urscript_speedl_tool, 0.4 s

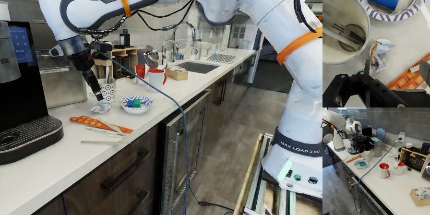R -225 250 670, 27 95 16, 48 1 -88, 74. Camera 336, 2 40 92, 100 -5 0

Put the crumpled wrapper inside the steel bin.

speedl(in_tool([-0.002, -0.007, 0.068, 0.00, -0.01, -0.01]), a=5)
rq_move(40)
